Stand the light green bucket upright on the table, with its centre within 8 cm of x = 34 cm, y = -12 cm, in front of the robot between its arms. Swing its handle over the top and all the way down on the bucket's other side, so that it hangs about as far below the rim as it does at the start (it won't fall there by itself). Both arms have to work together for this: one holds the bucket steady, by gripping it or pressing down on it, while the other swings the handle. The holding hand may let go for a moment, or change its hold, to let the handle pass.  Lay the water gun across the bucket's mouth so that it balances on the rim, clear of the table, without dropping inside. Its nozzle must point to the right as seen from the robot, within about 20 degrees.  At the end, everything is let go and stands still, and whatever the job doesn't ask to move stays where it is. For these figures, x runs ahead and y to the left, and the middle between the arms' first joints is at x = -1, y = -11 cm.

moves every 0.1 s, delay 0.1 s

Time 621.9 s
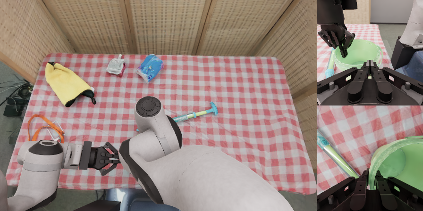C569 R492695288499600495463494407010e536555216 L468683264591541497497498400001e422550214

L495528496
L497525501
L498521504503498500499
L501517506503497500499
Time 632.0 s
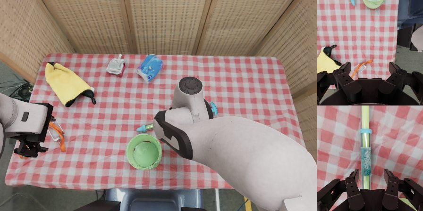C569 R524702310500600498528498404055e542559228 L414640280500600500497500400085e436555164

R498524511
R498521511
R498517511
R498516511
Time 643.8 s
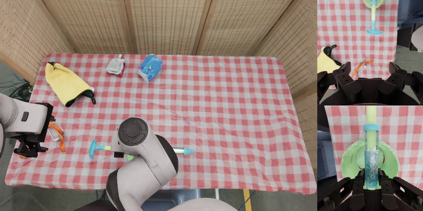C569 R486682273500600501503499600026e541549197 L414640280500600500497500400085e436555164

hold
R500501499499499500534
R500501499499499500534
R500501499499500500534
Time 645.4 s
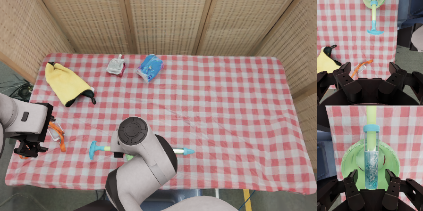C569 R485683273499600500502500600060e541549197 L414640280500600500497500400085e436555164

R507445499
R511434498
R520432496
R527434494
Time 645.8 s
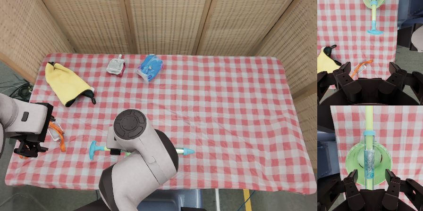C569 R485670274499600500502500600060e545548190 L414640280500600500497500400085e436555164

R532439494
R534442494
R526460495
R518477496
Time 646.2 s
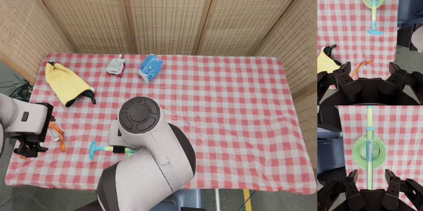C569 R492651274499600501502499600060e552548178 L414640280500600500497500400085e436555164

R511493496
R507501497
R506503498
R504503500
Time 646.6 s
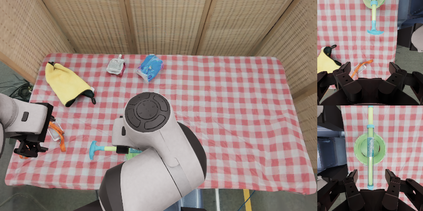C569 R495647273499600500502500600060e555548174 L414640280500600500497500400085e436555164

R503502500
R501502500
hold
hold
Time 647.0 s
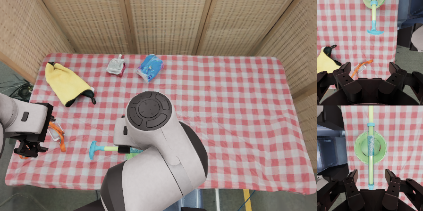C569 R496647273499600500503500600060e555548174 L414640280500600500497500400085e436555164

hold
hold
hold
hold
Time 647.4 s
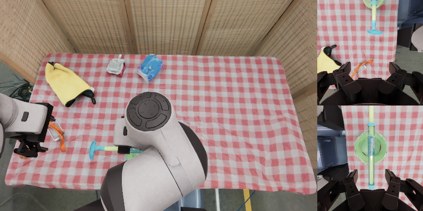C569 R495648272499600500502500600060e555548174 L414640280500600500497500400085e436555164

hold
hold
hold
hold
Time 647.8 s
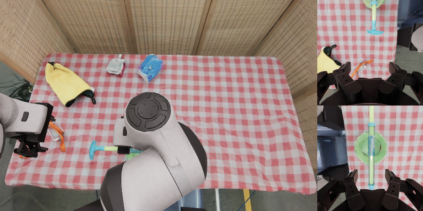C569 R495648272499600500502500600060e555548174 L414640280500600500497500400085e436555164

hold
hold
hold
hold
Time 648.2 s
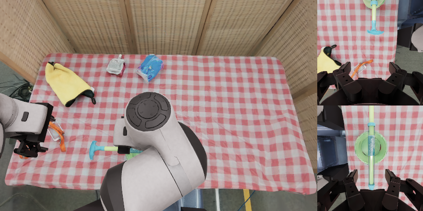C569 R495648272499600499502501600060e554548174 L414640280500600500497500400085e436555164

done
